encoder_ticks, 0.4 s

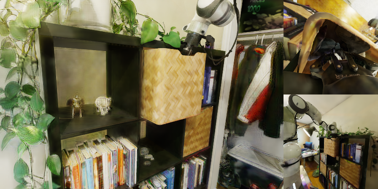R joints 0 -8 -1 -118 11 128 -35, 594 26 256, 29 16 -94, -47 88 0, 34. Camera 75 690 257, 77 -60 -19, -61 -79 3
2053,1959,2038,710,2178,3499,1654,34

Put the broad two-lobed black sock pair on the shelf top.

2057,1960,2035,680,2198,3540,1630,34
